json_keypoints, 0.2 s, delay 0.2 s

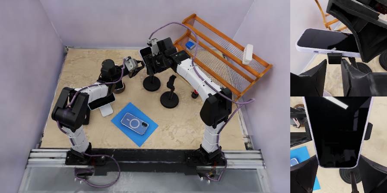R 426 -40 198, 52 41 -75, 53 -84 -9, 75. L 444 27 215, 49 -87 1, -81 -46 -35, 26. Camera -152 11 957, 48 -1 -88, 0 -100 1
{"right": {"points": [363.5, -89.4, 287.7, 401.3, 0.0, 202.7, 451.4, -79.8, 193.8]}, "left": {"points": [385.1, 131.1, 213.7, 425.6, 16.1, 206.7, 462.7, 37.2, 222.5]}}

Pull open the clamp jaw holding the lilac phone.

{"right": {"points": [376.1, -122.0, 289.8, 395.6, -17.6, 220.4, 445.1, -77.3, 193.2]}, "left": {"points": [384.9, 129.2, 215.6, 430.6, 17.5, 208.9, 455.6, 31.2, 219.0]}}
